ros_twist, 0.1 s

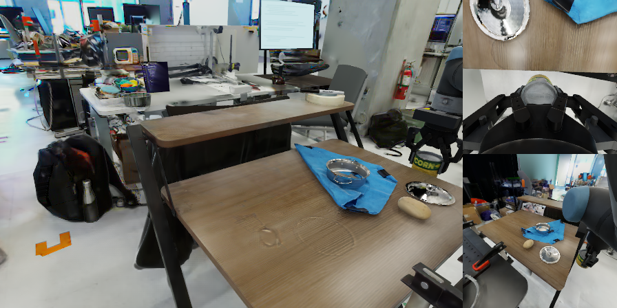R 588 -391 9, 0 0 -100, 100 10 0, 61. Camera 275 434 340, 77 -47 -43, -50 -86 4

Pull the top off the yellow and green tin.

twist: {linear: {x: 0.003, y: -0.001, z: 0.008}, angular: {x: 0.00, y: 0.00, z: 0.00}}
gripper: {position: 0.022}
